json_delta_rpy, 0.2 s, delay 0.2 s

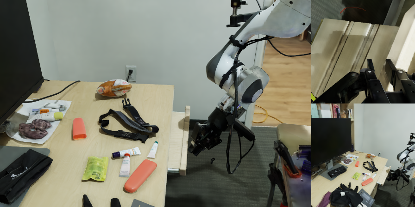R 376 -327 -84, 55 42 -72, 58 43 69, 24. Camera 315 563 631, 18 -84 -51, -98 -21 0

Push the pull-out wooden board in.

{"arm": {"position": {"x": 16.6, "y": 7.5, "z": -3.0}, "rotation": {"roll": 4.7, "pitch": -6.5, "yaw": -1.6}}}
